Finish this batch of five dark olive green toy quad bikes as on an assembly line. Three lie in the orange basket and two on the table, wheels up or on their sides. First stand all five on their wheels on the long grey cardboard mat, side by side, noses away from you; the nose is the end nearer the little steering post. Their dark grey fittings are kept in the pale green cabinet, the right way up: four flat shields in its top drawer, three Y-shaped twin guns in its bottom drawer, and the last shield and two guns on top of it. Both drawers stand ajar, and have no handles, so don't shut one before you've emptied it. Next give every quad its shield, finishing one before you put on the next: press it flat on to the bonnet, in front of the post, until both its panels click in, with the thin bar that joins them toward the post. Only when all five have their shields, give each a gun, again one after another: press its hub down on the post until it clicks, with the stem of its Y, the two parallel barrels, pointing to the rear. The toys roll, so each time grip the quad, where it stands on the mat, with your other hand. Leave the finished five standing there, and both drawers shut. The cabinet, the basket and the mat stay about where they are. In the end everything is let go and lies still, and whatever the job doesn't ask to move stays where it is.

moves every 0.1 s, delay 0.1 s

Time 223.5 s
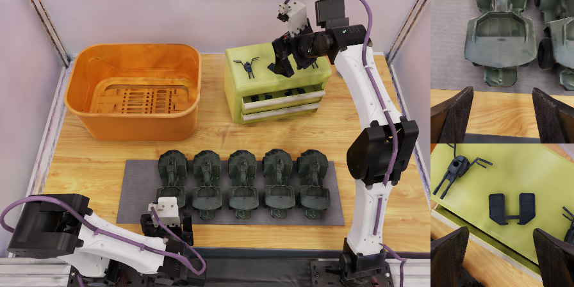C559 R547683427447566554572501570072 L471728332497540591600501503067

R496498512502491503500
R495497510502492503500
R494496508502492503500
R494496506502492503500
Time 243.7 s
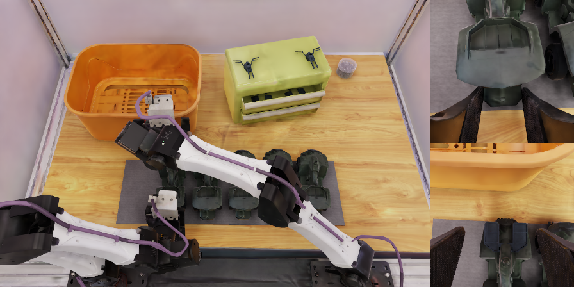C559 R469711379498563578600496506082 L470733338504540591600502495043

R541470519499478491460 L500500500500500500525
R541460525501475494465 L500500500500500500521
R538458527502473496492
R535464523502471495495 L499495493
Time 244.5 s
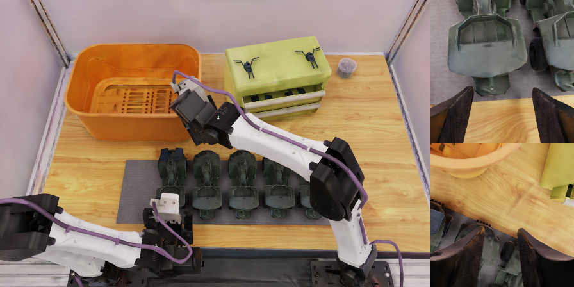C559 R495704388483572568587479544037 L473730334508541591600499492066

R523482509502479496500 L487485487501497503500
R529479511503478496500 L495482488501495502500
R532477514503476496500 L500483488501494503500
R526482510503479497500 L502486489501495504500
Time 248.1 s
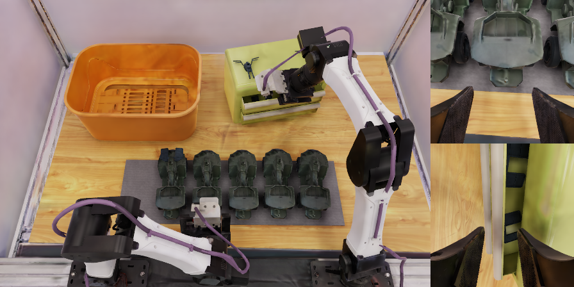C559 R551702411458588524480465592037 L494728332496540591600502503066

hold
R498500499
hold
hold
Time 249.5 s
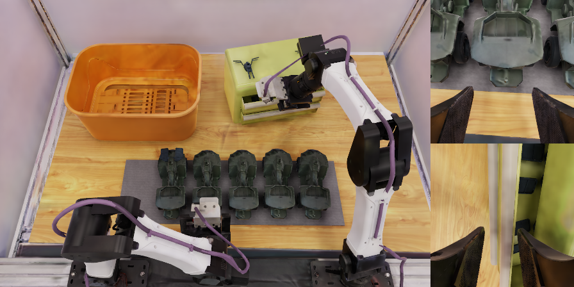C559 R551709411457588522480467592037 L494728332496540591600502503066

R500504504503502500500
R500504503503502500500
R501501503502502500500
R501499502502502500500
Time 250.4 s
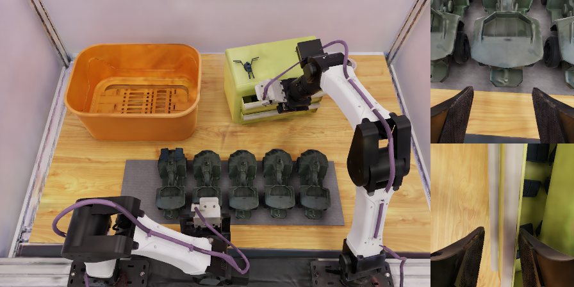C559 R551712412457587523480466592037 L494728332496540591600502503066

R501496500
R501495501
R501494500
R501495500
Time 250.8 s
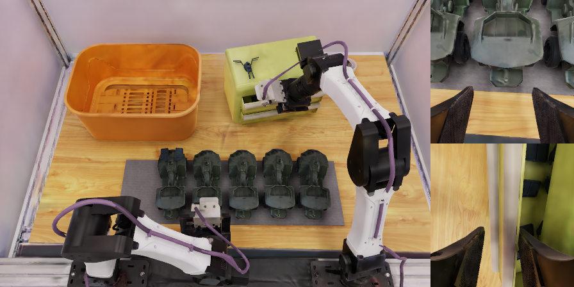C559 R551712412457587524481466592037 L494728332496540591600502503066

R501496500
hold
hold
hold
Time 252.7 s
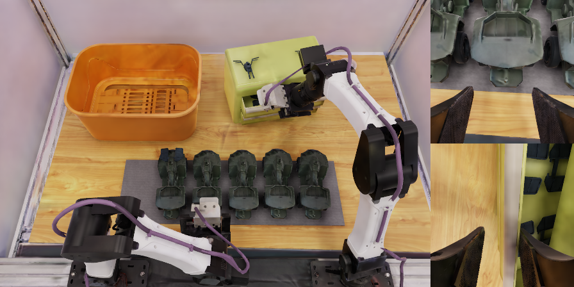C559 R553712406458587525482465592037 L494728332496540591600502503066

R504497473
R504497473
R503498476
R503499478
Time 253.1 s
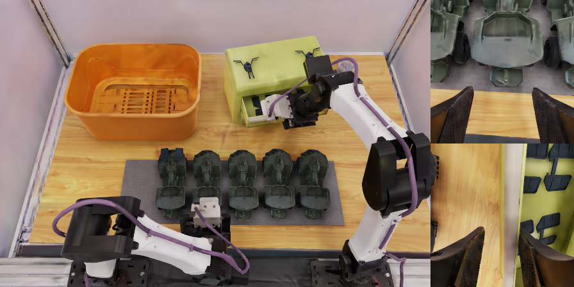C559 R554711397458587525481464592037 L494728332496540591600502503066

R502500482500500500500
R502501484
R501501490
R500502494
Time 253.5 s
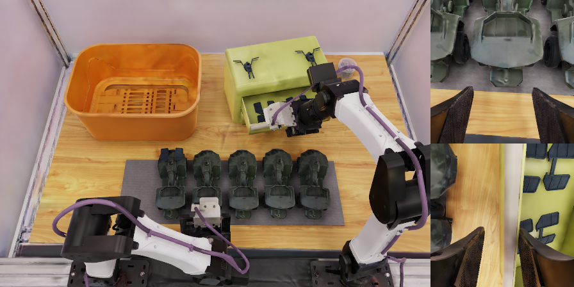C559 R555711392458587526481464591037 L494728332496540591600502503066

R499493498
R498484501
R498475502
R498468504
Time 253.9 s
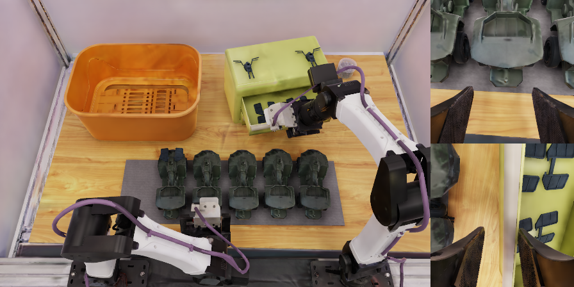C559 R555707393458587527481463591037 L494728332496540591600502503066

R494467506496500500500
R490470506492500499500
R486482507489500498536
R486498503487500498536
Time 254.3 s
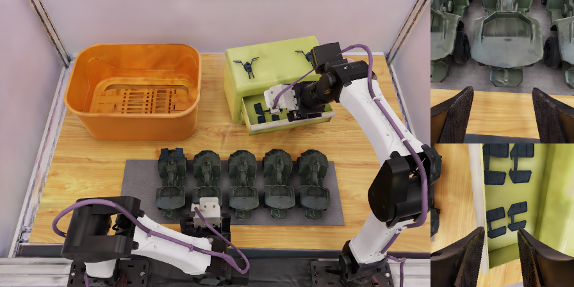C559 R552693398456585529481459589045 L494728332496540591600502503066

R489509498486501497526
R493511497487501497500
R494507500490502498500
R494505501492501498500
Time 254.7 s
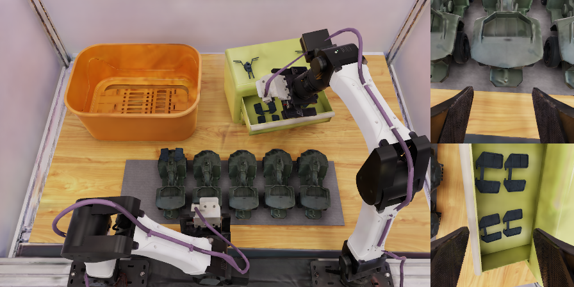C559 R549693399458588522481468593072 L494728332496540591600502503066

R493506501493501498500
R493506502493501498500
R494507502493501499500
R497507501494501499500
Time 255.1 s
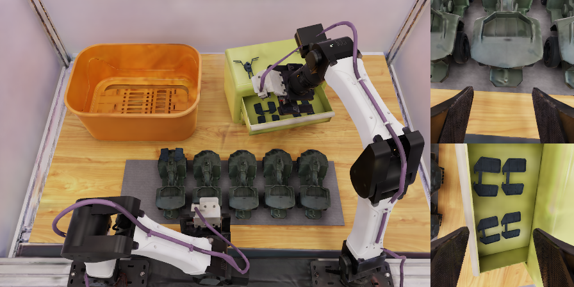C559 R547692400458589520481470593072 L494728332496540591600502503066

R499508499495501499500
R499508498495500499500
R499507499496500499500
R499507500496500499500
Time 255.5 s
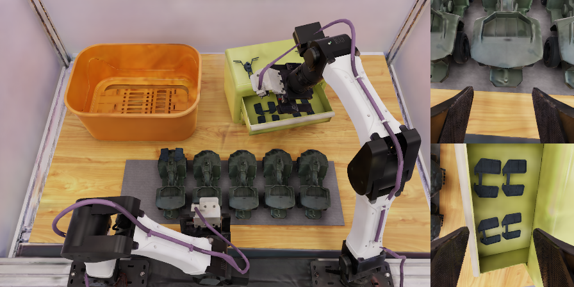C559 R547692400459589518481472594072 L494728332496540591600502503066

R499507500497500499500
R499505500
R499502499
hold
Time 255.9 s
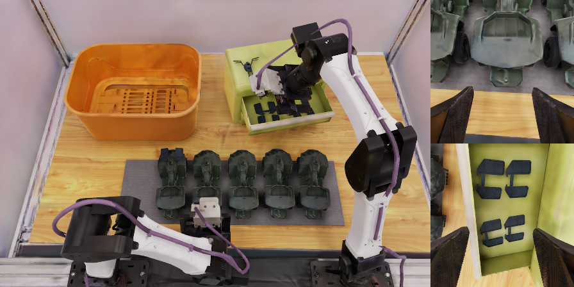C559 R546694400460590515481475595072 L494728332496540591600502503066

hold
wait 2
R499499502500508502500
R497499502499515503500
R495500503498522504500
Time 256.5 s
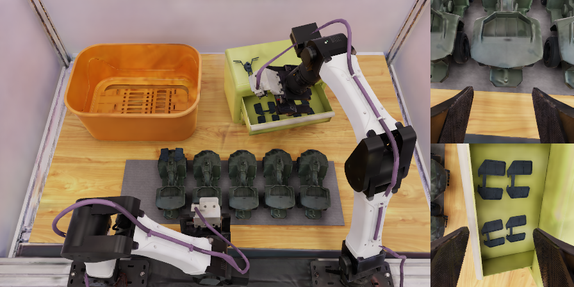C559 R546694400460590516485476596072 L494728332496540591600502503066

R494500504498525505500
R495500504498527505500
R496498505499529506500
R497497505500529506500
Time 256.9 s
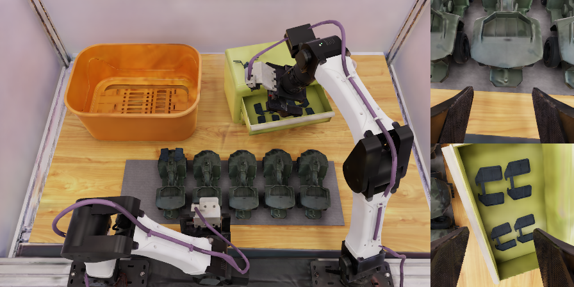C559 R544696400462590521508481598072 L494728332496540591600502503066

R497496505500530506500
R497493505501530506500
R497490506502530506500
R497492506502529506500
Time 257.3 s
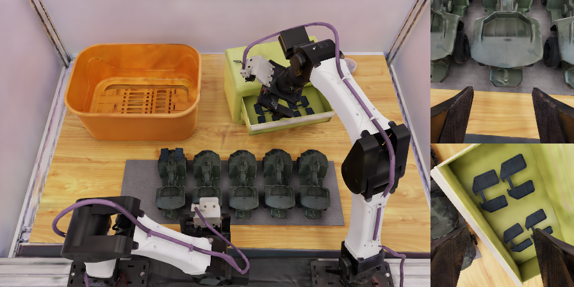C559 R543698401466590527535486593072 L494728332496540591600502503066

R497492506502529506500
R498493506503530506500
R498494506502530506500
R498495506502530506500
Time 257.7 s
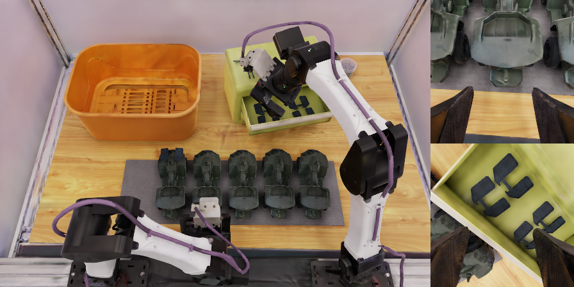C559 R541698402472590533558489580072 L494728332496540591600502503066

R498494507503530506500
R498495508503530506500
R498497509503530506500
R498499509502530506500
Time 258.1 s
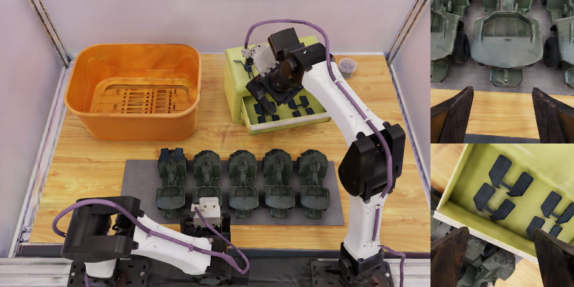C559 R540698402477590538578493562072 L494728332496540591600502503066

R498500510502530506500
R498502510501530505500
R497504512501529505500
R498506512502524504500
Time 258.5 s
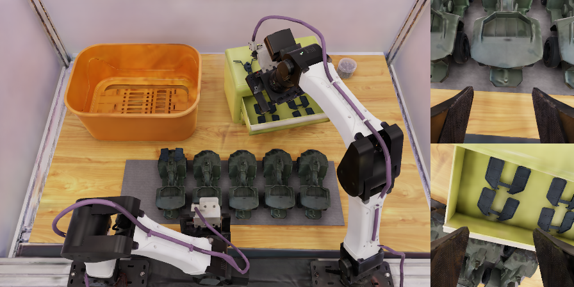C559 R539699402484589542592498540072 L494728332496540591600502503066

R500508510502518503500
R501508509502514502500
R501510509502511501500
R500513508502510500500
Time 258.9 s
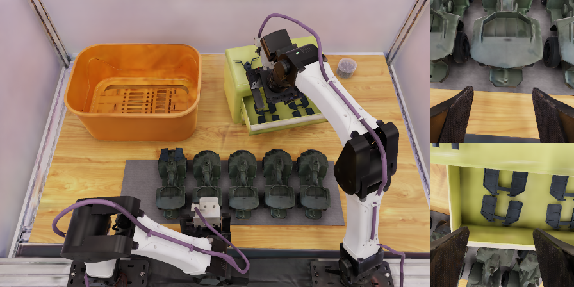C559 R538700403488589543596501527072 L494728332496540591600502503066

R500514508502508500500
R501513507502505499500
R501510507502503499500
R502508507502502499500
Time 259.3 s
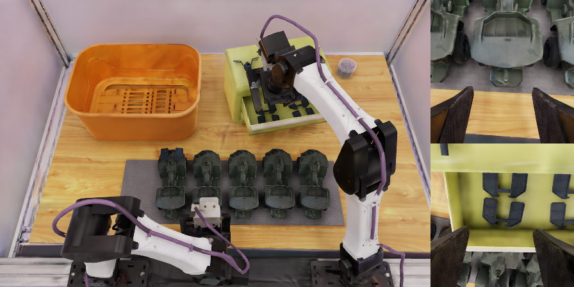C559 R538701403490589543598502520072 L494728332496540591600502503066

R502508507502502499500
R502508506502502498500
R502507506
R502504504
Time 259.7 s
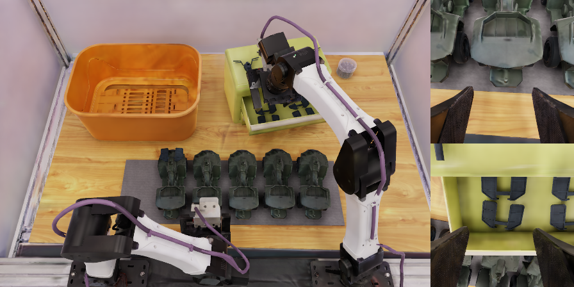C559 R538703404491589544598501519072 L494728332496540591600502503066

R501501503
hold
hold
hold
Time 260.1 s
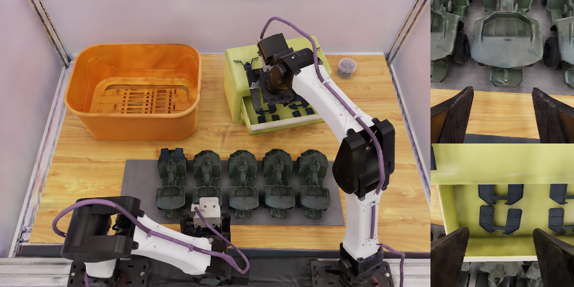C559 R539704405492589545598500518072 L494728332496540591600502503066

hold
R499508499 L502504504
R499516498 L503507508
R499523498 L503507508
R498522500 L499506507
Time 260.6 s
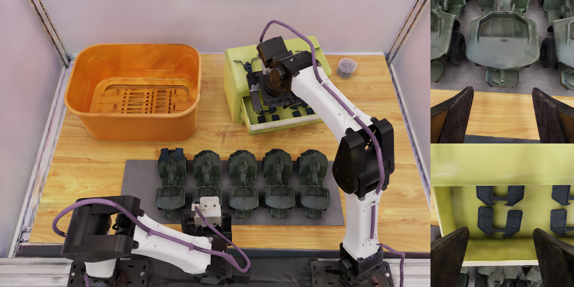C559 R539709404493590543598499518072 L496728333497541591600499504066

R497515503503500502500 L496505503501501504500
R496511505504500503500 L494505502501501504500
R496504505504500503500 L493505502501501505500
R497497505504500502500 L493505502501501505500
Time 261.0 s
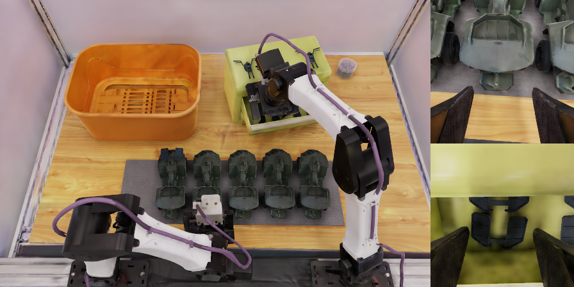C559 R539717404493590542598499518072 L497729333497541591600498504066

R497492505504500502500 L493504502501501504500
R498491503503500502500 L495502502501501503500
R498492501 L498504506
R499492500 L501506510
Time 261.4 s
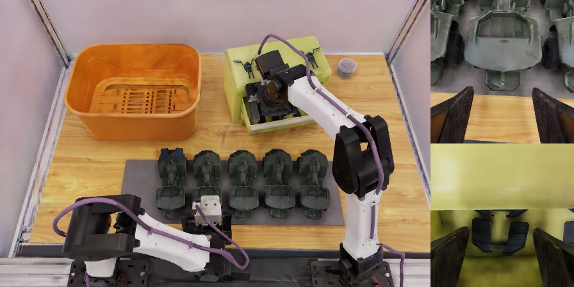C559 R539717405493590544598499518072 L495730333497541591600502503066

R499493500 L502507512
R499493500 L503507511
R499493499 L505505509
R499496499 L506503505
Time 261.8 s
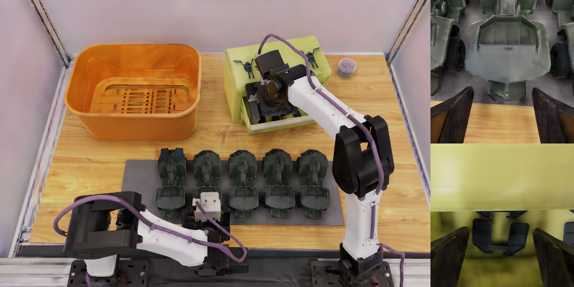C559 R539717405493589544598499518072 L494733337496541591600503503066

R499500499 L505500503
R499504500 L505499501
R499506500 L503499501
R499504500 L502498501
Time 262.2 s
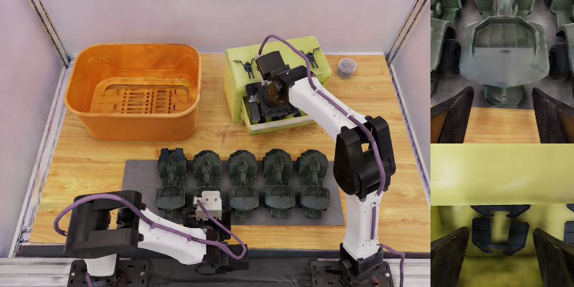C559 R539717405492589545598500518072 L495733338497541591600503502066

R499502501 L501498501
hold
hold
hold
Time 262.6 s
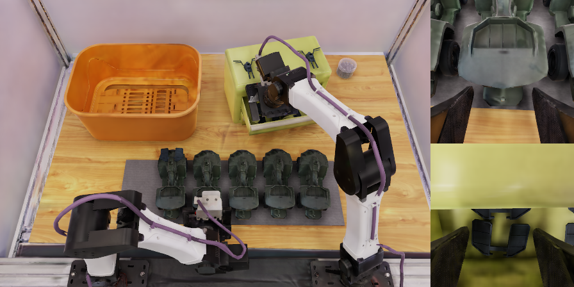C559 R538717405492589545598500518072 L495733338497540591600503502066

hold
R499502499
hold
R499502499
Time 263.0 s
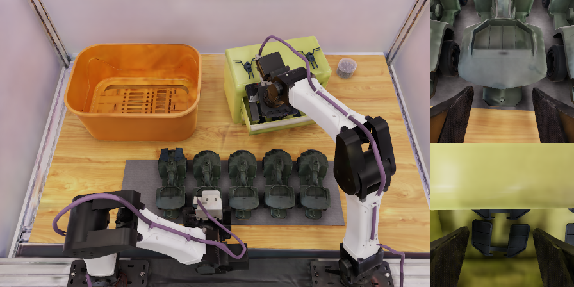C559 R538717405492589546598500518072 L495733338497540591600502502066

R500502499
R500502499
R500502499
R500501499
R500501499499499500478 L500501499500499500463
R500501499499499500478 L500501499500500500463
R500501499499499500484 L500501500500500500473
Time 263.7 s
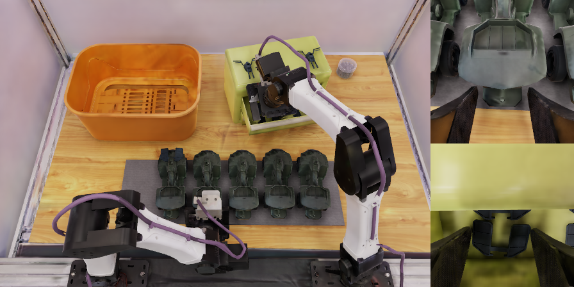C559 R538717405491589546598500518065 L495733338497540591600502503042

R500501499500500500486 L501501500500500500488
R500501499500500500486 L501501499500500500488
R500501499500500500486 L500501500500500500488
R500488500
R499475502
R499462504
R498451507
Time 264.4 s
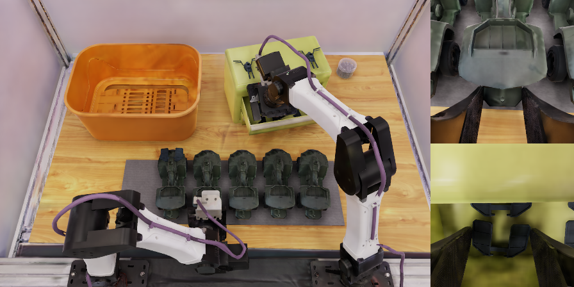C559 R538713405491589546598500518065 L495733338497540591600502503042

R497452503
R498461496497500499490
R491474483496500498490
R483482474496500498490
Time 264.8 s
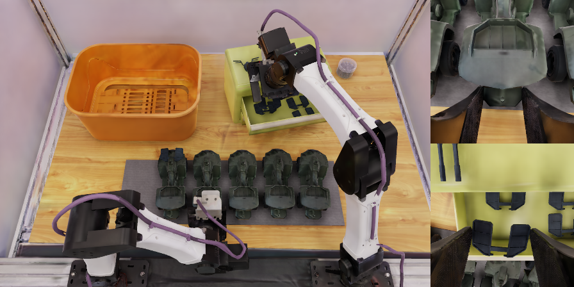C559 R536696407488585551598502519065 L495733338497540591600502503042

R482490473496501498490
R477490474
R476487478501504499490
R473486480504506500490
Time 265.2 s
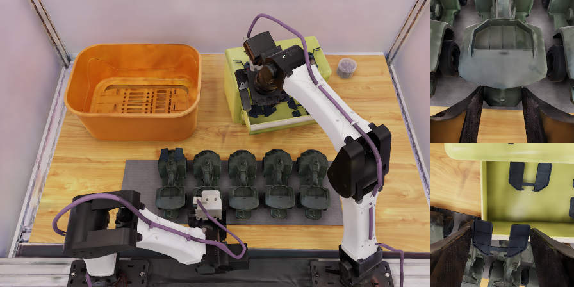C559 R527697398488589544597502522065 L495733338497540591600502503042

R469490481504506500490
R467494484504506500490
R468499486503507499490
R480499494503507499490
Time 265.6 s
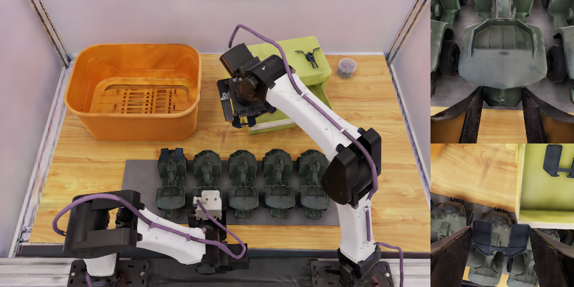C559 R517696390487589545597503523065 L495733338497540591600502503042

R479506496502507498490
R477515496501507496490
R470520494500507496490
R476516496500506496490
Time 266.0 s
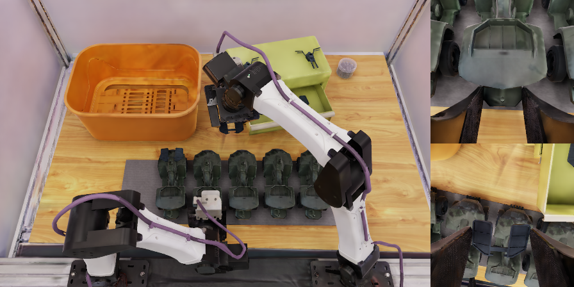C559 R507698386488588546598503520065 L495733338497540591600502503042

R478516495501506497490
R484513498502507497490
R484512499502507497490
R482512498502505497490
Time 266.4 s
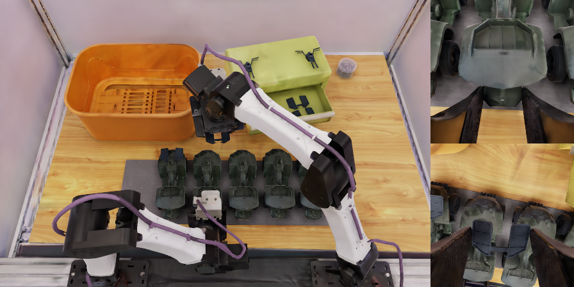C559 R499703382490589544598502518065 L495733338497540591600502503042

R487511500502504497490
R493511501502505497490
R497509504502505497490
R498510505503505497490
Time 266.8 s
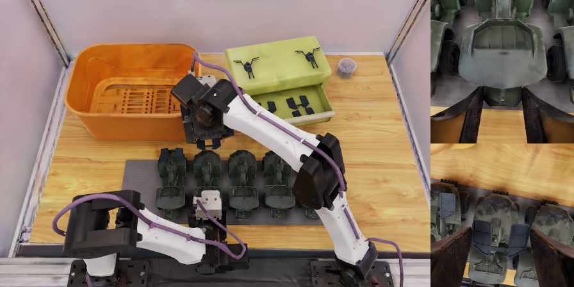C559 R495706380490589544598502517065 L495733338497540592600502503042

R497512505502504497490
R496513504502503497490
R496515505502503497490
R495516505502503497490
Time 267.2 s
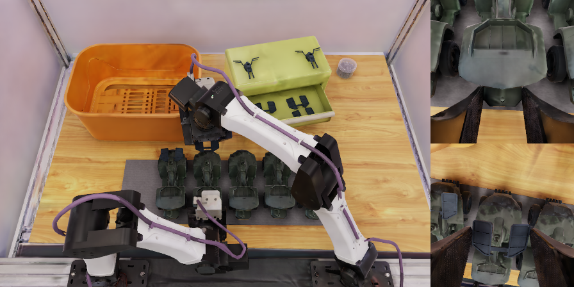C559 R493707379491589544599502517065 L495733338497540592600502503042

R497515506503503497490
R499513506503503496490
R501512507503503496490
R501509508503503497490
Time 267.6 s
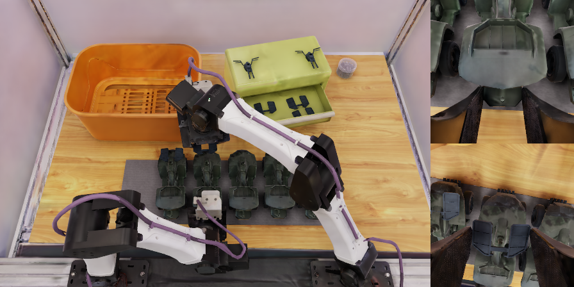C559 R492708378491589544599502517065 L495733338497540592600502503042

R501509508502503497490
R501509508502503497490
R502508507502503497490
R501504505502502498490
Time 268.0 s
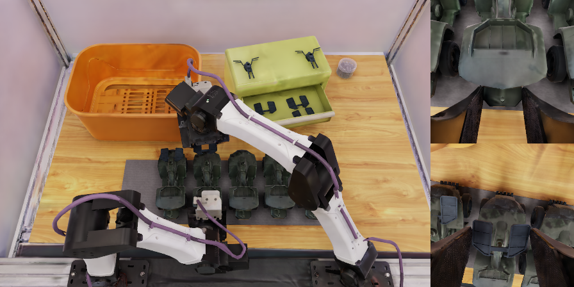C559 R493711379494589544599499515065 L495733338497540592600502503042

R500497504
R499494503
R498494502
R498494501
